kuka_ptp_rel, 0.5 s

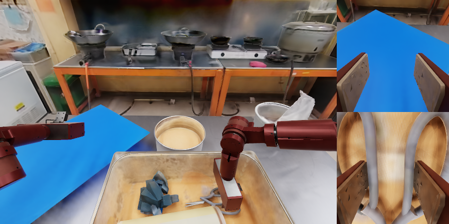R joints 22 92 -32 -63 108 69 148, 518 -199 23, 0 -10 -99, -100 -3 1, 38. L joints 3 63 -30 -110 -26 93 -62, 659 328 250, 82 0 -57, 0 -100 0, 41. Base. Camera 222 -1 615, 82 0 -57, -1 -100 -1

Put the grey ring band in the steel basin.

R: PTP_REL {A1 -0.28, A2 0.07, A3 -0.07, A4 0.17, A5 -0.06, A6 -0.08, A7 0.35}
R: GRIP(51.7)
L: GRIP(41.4)
